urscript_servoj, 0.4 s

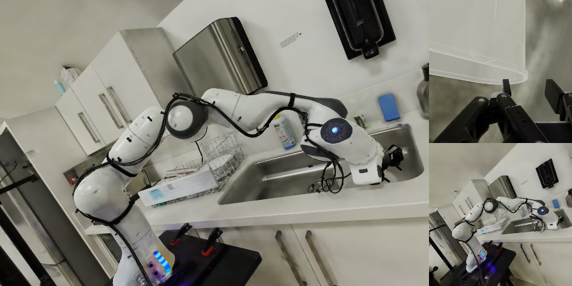R joints -36 66 -17 -71 83 143 27, 593 -570 88, 65 -4 -76, 53 -70 49, 45. Camera -199 -807 555, 63 75 -17, 63 -63 -46
servoj([-0.6303, 1.1574, -0.3025, -1.2381, 1.4456, 2.4954, 0.4710])
rq_move(124)

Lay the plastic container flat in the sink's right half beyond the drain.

servoj([-0.6141, 0.8356, -0.3472, -1.5670, 1.4027, 2.4502, 0.4128])
rq_move(2)
